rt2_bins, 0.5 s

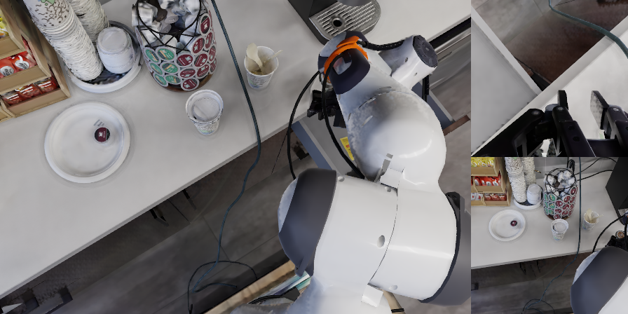R 396 -343 99, 20 36 -91, 51 75 41, 31. Camera 163 25 1086, 23 -13 -96, -49 -87 0

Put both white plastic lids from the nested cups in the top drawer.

0 148 164 150 139 119 132 164
